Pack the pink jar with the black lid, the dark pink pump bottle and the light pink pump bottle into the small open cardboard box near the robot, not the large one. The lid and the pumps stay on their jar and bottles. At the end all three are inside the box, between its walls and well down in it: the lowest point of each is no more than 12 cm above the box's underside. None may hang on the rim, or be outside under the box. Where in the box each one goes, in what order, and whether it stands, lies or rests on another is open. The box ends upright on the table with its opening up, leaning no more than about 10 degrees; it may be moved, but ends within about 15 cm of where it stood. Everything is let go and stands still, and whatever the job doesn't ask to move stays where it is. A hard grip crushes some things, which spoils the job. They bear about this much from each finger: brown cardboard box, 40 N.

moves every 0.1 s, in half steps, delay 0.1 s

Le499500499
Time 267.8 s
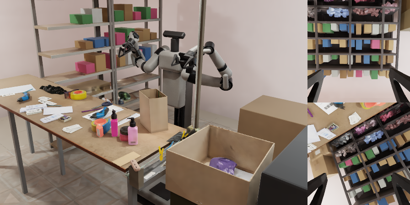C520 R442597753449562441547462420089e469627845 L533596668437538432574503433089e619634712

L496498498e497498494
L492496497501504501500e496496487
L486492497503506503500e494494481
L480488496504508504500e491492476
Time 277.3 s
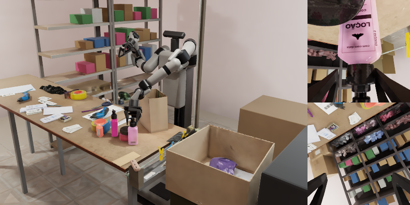C520 R442597753449562441547462420089e469627845 L467670622494571429600500492046e541586684

L504508502501500499482
L504508502501500499491
L504506502501498499491
L500478500500498500491
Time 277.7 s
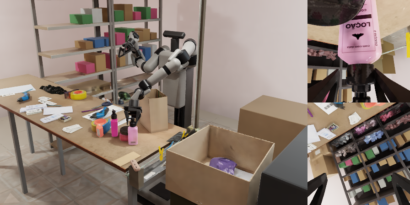C520 R442597753449562441547462420089e469627845 L467670622494571429600500492045e541586684

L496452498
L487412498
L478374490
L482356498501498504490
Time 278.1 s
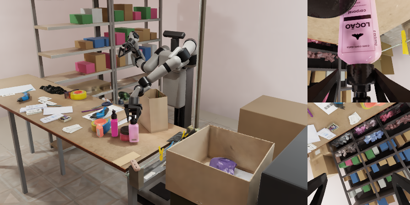C520 R442597753449562441547462420089e469627845 L467663622496572431600498493040e543582685

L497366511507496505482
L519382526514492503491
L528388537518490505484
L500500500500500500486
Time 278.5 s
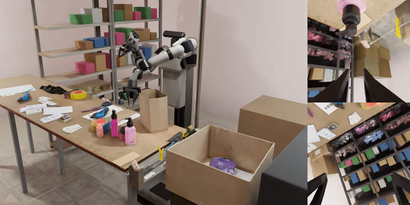C520 R442597753449562441547462420089e469627845 L468640626497578437600501497018e548571688

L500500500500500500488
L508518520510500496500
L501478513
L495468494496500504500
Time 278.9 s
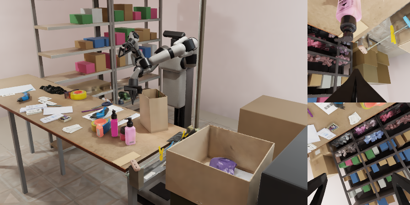C520 R442597753449562441547462420089e469627845 L468641629498581441600501497000e549569689

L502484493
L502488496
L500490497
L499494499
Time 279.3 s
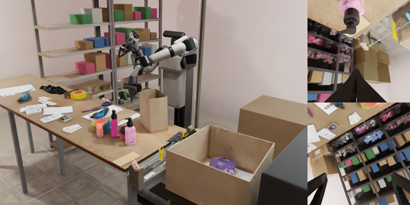C520 R442597753449562441547462420089e469627845 L468638628497580440600502498000e550568689

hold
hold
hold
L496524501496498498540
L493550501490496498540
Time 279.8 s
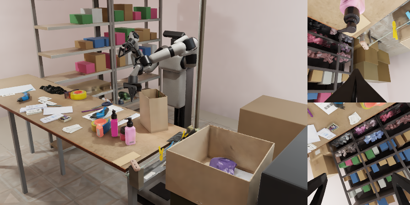C520 R442597753449562441547462420089e469627845 L468637628497579439600502498006e549569689

L488574508489496497540
L484586515492498497540
L484572518494500497528
L485564508494500500512
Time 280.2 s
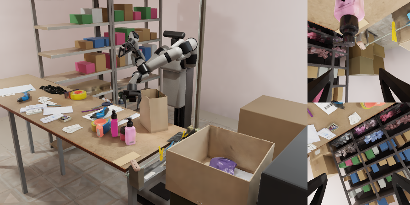C520 R442597753449562441547462420089e469627845 L467649627502574432600500502066e544574688

L489562499494498500500
L495564491
L495558491500500500500
L495536491
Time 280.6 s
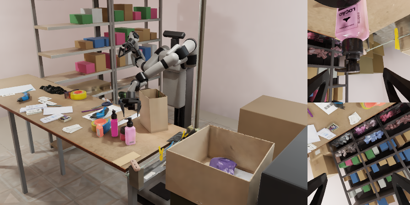C520 R442597753449562441547462420089e469627845 L466660626503571430600499503073e540580687

L498530491
L496528490
L498528491
L496526496
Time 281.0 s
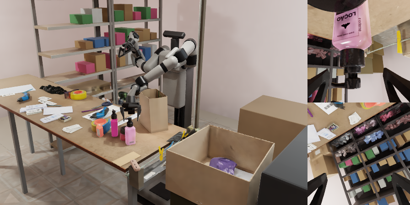C520 R442597753449562441547462420089e469627845 L466665623503570429600499504073e538584686

L494518500
L496518498
L496518498
L496522498
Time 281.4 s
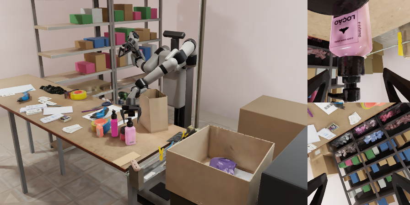C520 R442597753449562441547462420089e469627845 L466668621504570429600499504073e537586686

L494520500
L494516503
L496510504501502501491
L494508505501502501491
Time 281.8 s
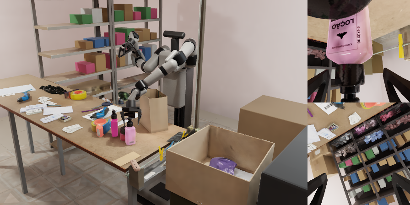C520 R442597753449562441547462420089e469627845 L466670620504570429600499504071e537588685

L494506505501502501482
L494506505501502501482
L494506505503502500482
L496506504503500500482
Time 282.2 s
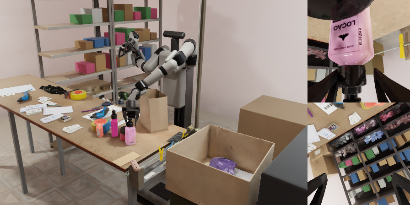C520 R442597753449562441547462420089e469627845 L466670621503570429600499504044e537588685

L499504501500500500482
L503504500500500500482
L501502501500500500482
L500502500500500500491
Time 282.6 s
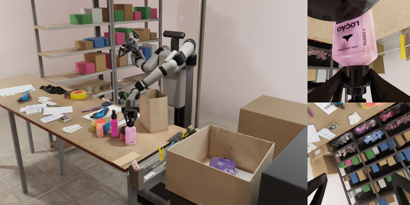C520 R442597753449562441547462420089e469627845 L465670621503570429600500503034e536588685

L500502500500500500491
L501502501500500500491
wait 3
L500476497503500500490
L502452493
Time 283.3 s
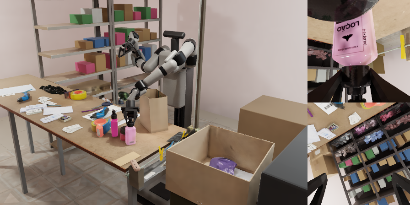C520 R442597753449562441547462420089e469627845 L465670621503571429600500503034e537588685

L503418489506498500490
L501382477503496503490
L503362476503494506490
L509366483504494504490
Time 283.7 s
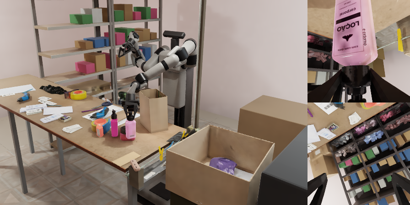C520 R442597753449562441547462420089e469627845 L466657620503575434600500503034e540581686

L521376502508492503490
L527380518513492505490
L534388540518490505490
L540394550520488507490
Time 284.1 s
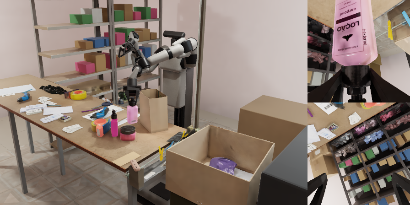C520 R442597753449562441547462420089e469627845 L470637623504581442600501508034e547570689

L544406560522488507490
L545412564522488507490
L548414567522488507490
L549416572524488508490
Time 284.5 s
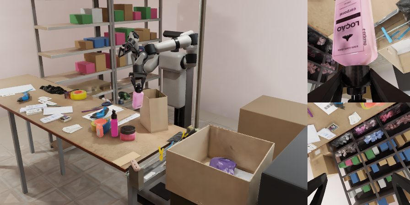C520 R442597753449562441547462420089e469627845 L478622636505591458598502517034e559561693

L544432566522488507490
L541448557520488507490
L536462551520488507490
L538470554521488505490
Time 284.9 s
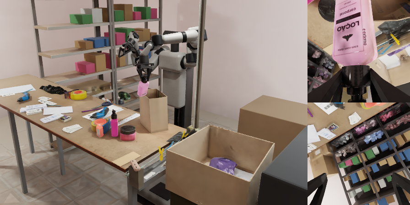C520 R442597753449562441547462420089e469627845 L487613651503597476597503524034e569555697

L540478559522488507490e544482530
L533482551520490507490e535482530
L530492545517490506490
L526502544517490506490
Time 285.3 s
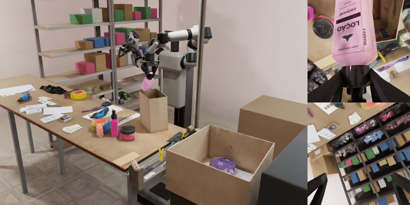C520 R442597753449562441547462420089e469627845 L494612662502600493595501531034e577553701

L524504541517490506490
L515496519508492506490
L511498515506494503490
L509500519506496503490
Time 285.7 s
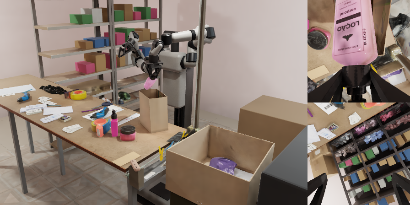C520 R442597753449562441547462420089e469627845 L498615669500600503593499537034e582554703

L509502522507496505490
L509498513504496504490
L508498509503496503490
L504494507e502492514
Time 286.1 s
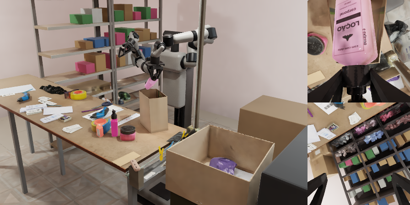C520 R442597753449562441547462420089e469627845 L500617672498600508592498538034e585554703

L504494507503498503490e502492514
L503494506503498503490
L501496510503498503490
L500496508
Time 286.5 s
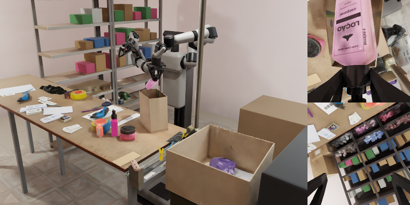C520 R442597753449562441547462420089e469627845 L501618674498599511591497540034e585554705

L500492506
L499490501
L499490501
L499490501
L499490501
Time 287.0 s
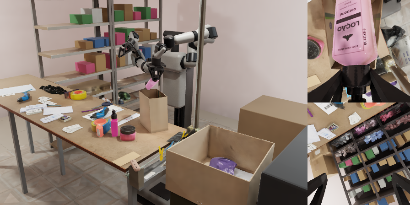C520 R442597753449562441547462420089e469627845 L501619675498599512592497540034e585554705

L499492499
L500496500
hold
hold
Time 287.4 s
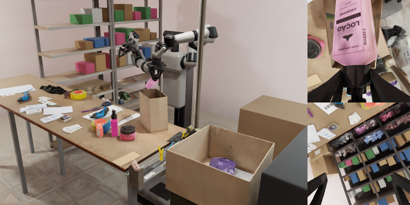C520 R442597753449562441547462420089e469627845 L501618675497599511591498540034e586553705

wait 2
L499522501507500505490
L500546503512500508490
L504570502510500502490
L507582502
